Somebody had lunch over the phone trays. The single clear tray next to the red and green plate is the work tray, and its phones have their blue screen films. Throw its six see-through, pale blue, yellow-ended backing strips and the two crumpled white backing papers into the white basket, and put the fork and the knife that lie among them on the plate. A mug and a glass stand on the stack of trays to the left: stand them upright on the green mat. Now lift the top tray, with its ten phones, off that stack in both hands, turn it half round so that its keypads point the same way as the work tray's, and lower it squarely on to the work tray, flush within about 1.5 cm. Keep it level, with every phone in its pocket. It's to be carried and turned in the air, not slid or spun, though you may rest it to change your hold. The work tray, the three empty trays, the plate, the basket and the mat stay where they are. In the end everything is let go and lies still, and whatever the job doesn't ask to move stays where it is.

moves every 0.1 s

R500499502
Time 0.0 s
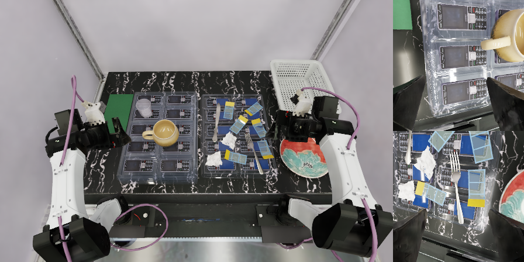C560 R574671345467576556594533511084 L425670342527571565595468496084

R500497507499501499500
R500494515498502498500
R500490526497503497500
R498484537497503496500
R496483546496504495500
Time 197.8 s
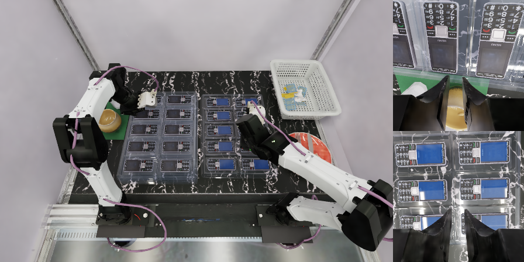C560 R545680346501571570600502497015 L434684381533593515501516401015

R460493511507505504500 L508532492488503499500
R460493511507505504500 L506522493491502499500
R459494511507504504500 L505513494494502499500
R458494511506504503500 L505505494497502499500
R458494511506504503500 L505503495497502499500
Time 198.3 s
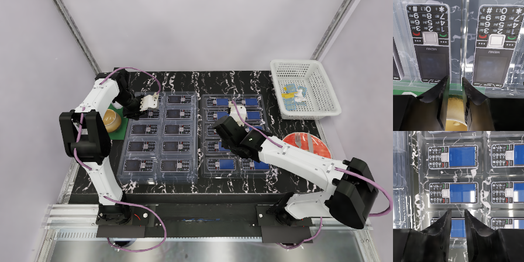C560 R529680347497570572600505499015 L434690380533594509501509400015

R458494511506504503500 L505503495497502499500
R459495510507503504500 L505503495497502499500
R459495509507503504500 L504504495497502499500
R458496509507503503500 L503504496
R457495509506503503500 L503503497
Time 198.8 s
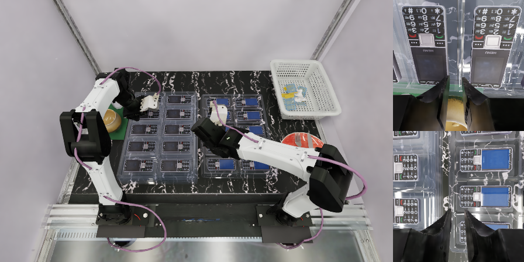C560 R512681349493568573600510500015 L434690379533594507500507400015

R457496510506502503500 L502502498
R472496508506503502500
R477501507506503501500
R480504506505503501500
R481504507505503501500
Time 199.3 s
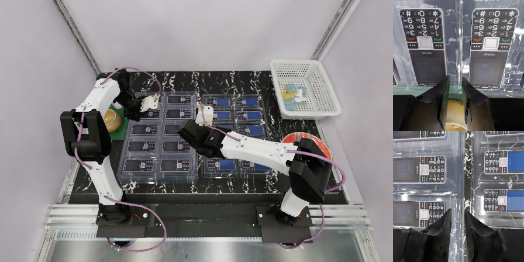C560 R498682350490566575599513502015 L435690379534594506499506400015

R485508506503503498500
R491509506503503496500
R494508506502503495500
R498507504502503495500
R501507503502503495500
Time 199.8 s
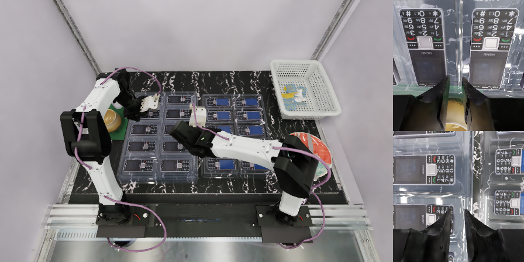C560 R494686352491567574599512501015 L435690379534594506499506400015

R503507502502503495500
R504508501502502494500
R504509501502502494500
R504508501502502494500
R504506502502502495500
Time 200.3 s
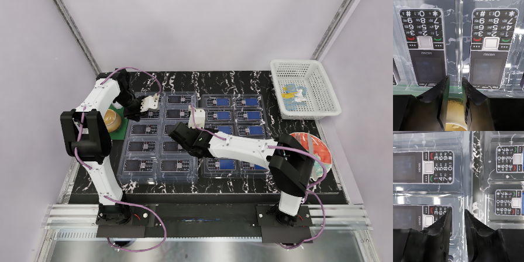C560 R494689351493568573600509501015 L435690379534594506499506400015

R504503502503502495500
R504501502503502496500
R504500502503502496500
R504500502503502496500
R504500502503502496500
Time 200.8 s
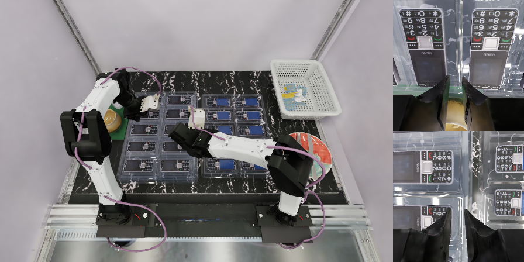C560 R494690352494568573600508501015 L435690379534594506499506400015

R503500502503502497500
R503500501502502497500
R503499501
R502499500
hold
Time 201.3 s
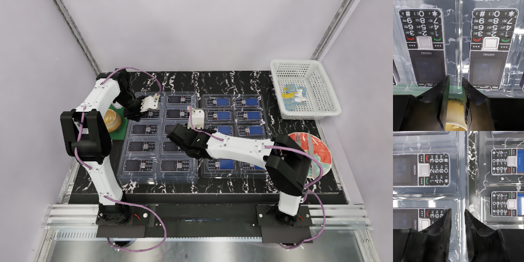C560 R495690352497566575600505499015 L435691379534594505499506400015

hold
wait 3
R499502499 L501501501
R499504499499499500500 L503502501
R500506499 L503504501499500500500
R500508499499499498500 L502506500
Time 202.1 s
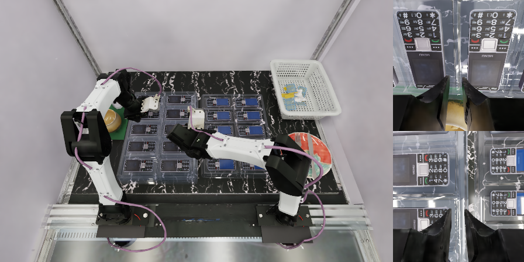C560 R495690352498566575600505499015 L435691378534594505499506400015

R500510499 L501507501498500500500
R500512499498499498500 L500509501497500500500
R501512499498499498500 L500511500496500500500
R501511499498499498500 L500513501496500500500
R501512499 L500511501497500500500
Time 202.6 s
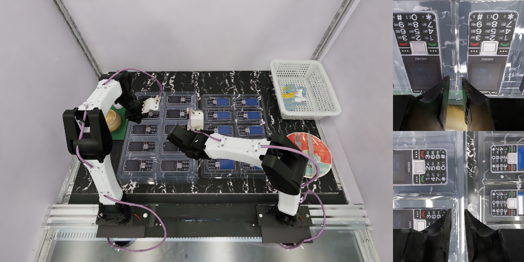C560 R495693352499567574600502499015 L435694378534594502498503400015

R501513499498500498500 L500510502497499500500
R501511499 L501508502
R501510499 L501508502
R500506499 L500506502
R500504499 L500504502
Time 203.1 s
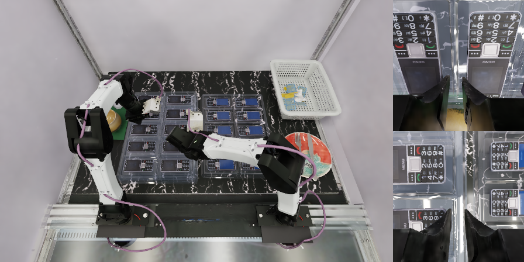C560 R495695352501568573600500499015 L435695378534594501498501400015

R500504499 L500504501
R500504499 L500504501
R500504499 L500505501
R500504499 L501504501
R500504499 L500503501
R501504499
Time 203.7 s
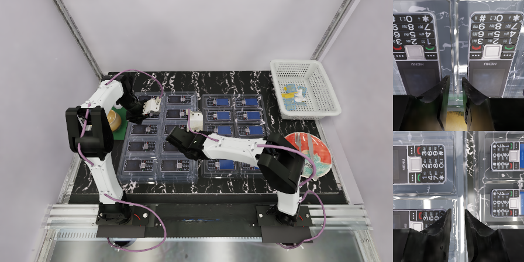C560 R495695352500568573600501499015 L435697378534594500499500400015

R501503499
R501502499
hold
hold
R499501499499499499485 L500499501500500500485
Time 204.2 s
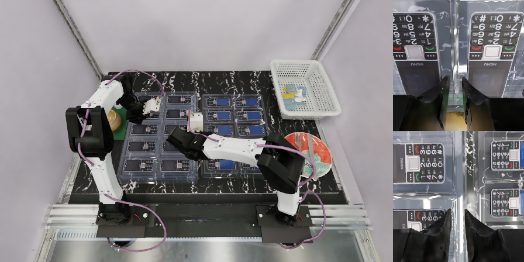C560 R496696352501568573600500499012 L435697378534594500499500400012

R499501499499499499485 L500499502500500500485
R498496500500499500491 L500495503501501500492
R499492500500500501500 L500491501502501500500
R499488500501500502500 L500486501503501500500
R498484500502500503500 L500482502505501500500
R499480500502500503496 L500479502504501500497
R499477500501500503496 L500476501504501500497
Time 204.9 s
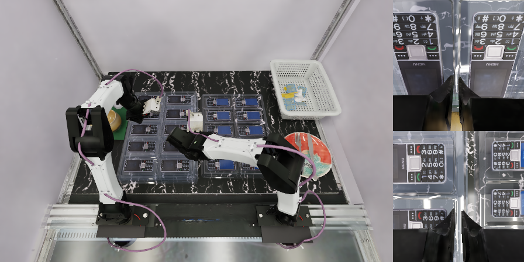C560 R495696352500568573600501499004 L435697378534594500499501400004

R499472500 L500470501504500500497
R500467499501500502496 L500465500503500500497
R500466500501500501496 L501465501502501500497
R501467500500500500496 L501468500
R503472499 L502474500
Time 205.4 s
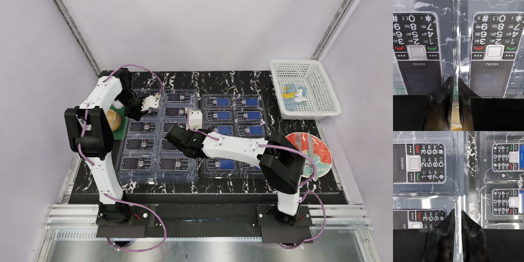C560 R494693352500568573600502498004 L435692379532595500499500400004

R504477499 L503481499
R503480499 L503483499
R503480500 L503484500
R503480500 L503483500
R503480500 L503484500
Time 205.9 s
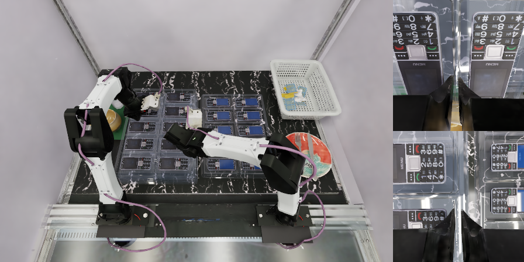C560 R494691351501569572600501498004 L435690378532595499499500400004

R503482500 L503486500
R503486500 L503490500
R502490501 L502492501
R500493502 L500493501
R498495503 L499494502
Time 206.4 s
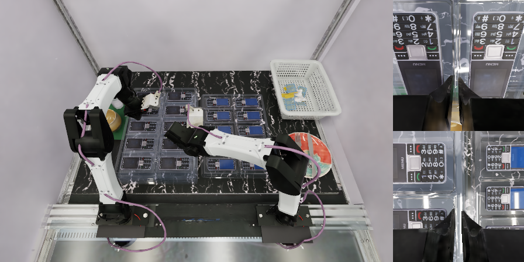C560 R496687351501569572600500499004 L436688378534594499499499400004

R498497503 L499495502
R497499503 L499498503
R497500502 L499500503
R497501502 L500501503
R497501502 L500501503
R498501502 L499501503
R497501502 L499501502
R497500502
R497501501
R497501501
R497501501
R498501501
R500501502500498500496 L501502498499499500497
R502500502 L502501496498497500497
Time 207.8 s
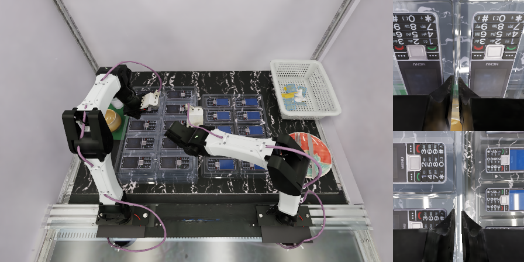C560 R496686351500568573600500500004 L436687378534594501499501400004

R508500504500493500496 L504501489498493500497
R514500505500489500496 L506501483497489500497
R522498507499483500496 L511500472496483500497
R527495509499479500496 L515497466496479499497
R527494512499476499496 L517497463496476499497
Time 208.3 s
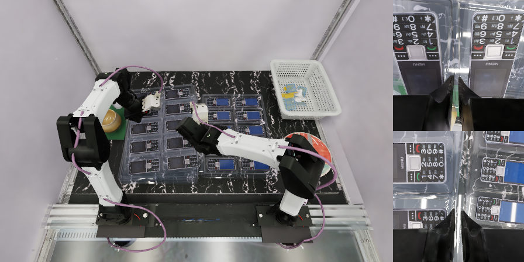C560 R501686354490568573599500514004 L438686372534594507513503401004

R524496515499475499496 L516498463496475499497
R520499517499474499496 L515501464496474500497
R517503518499474500496 L516505465495474499497
R515505518499474500496 L517507465495474499497
R512505518499474500496 L517507466494474499497
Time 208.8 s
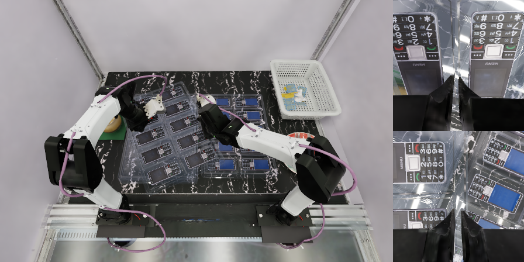C560 R508684362469568566590500543004 L443684360531594518542504409004

R509504519500474500496 L517507466494474499497
R506504519500474500496 L517507467494474499497
R502504520500474501496 L517507468495473499497
R497505522500474501496 L516508470495473499497
R493504524500473501496 L515508473495472499497
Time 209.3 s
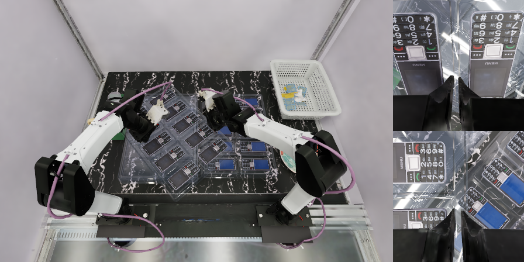C560 R511684369451568554574500567004 L449683348525594525566503425004

R491504524500474501496 L516508475495472499497
R489505523500474500496 L517509476495472498497
R488506522500474500496 L518510476495472498497
R485507521500474500496 L519512478496472498497
R484508520500474501496 L520512479496473498497
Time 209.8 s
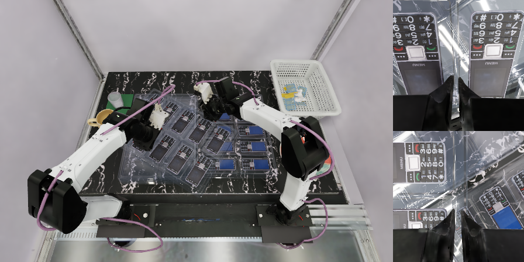C560 R506684378437569536550500587004 L454684340516594531586502448004

R483508520500475501496 L521513482496473498497
R481508519500475501496 L521513484497473498497
R479509518500475501496 L521514486497473498497
R477510517501475502496 L521516486498473498497
R479511514500478502496 L520517489498476498497
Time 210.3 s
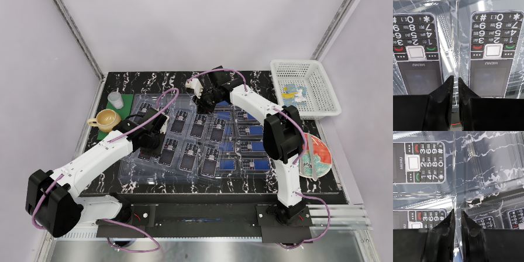C560 R498687386430569516522500597004 L459687333507594534597502476004

R482513511500481502496 L518518491498478498497
R488511508500486501496 L515516495498483498497
R492510505500490501496 L512515497498487499496
R496511503501494501496 L508518499497491500496
R498513503501496502496 L506520501498494501496
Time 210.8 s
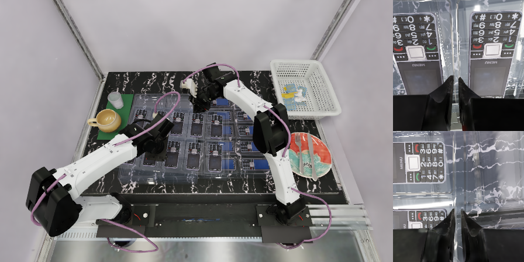C560 R494690388428569506509501600004 L463688331505593535599499489004

R498512503501497502496 L504520502498495501496
R498514503501497502496 L503521502498495502496
R498515503501498502496 L503521503498496502496
R498515502500498502496 L502520502497496502496
R498516502500498503496 L502521502497496502496
